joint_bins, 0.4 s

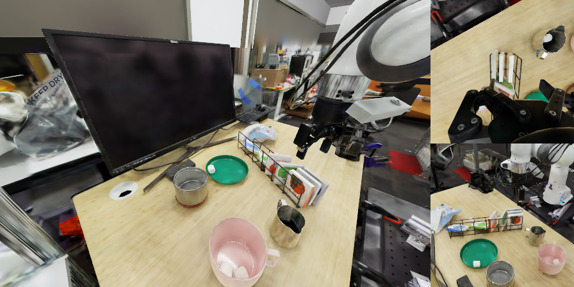R joints -45 -30 55 -152 33 129 7, 393 58 196, 0 0 -100, 44 90 0, 89. Camera 356 515 444, 58 -63 -51, -73 -68 1

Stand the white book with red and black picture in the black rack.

done
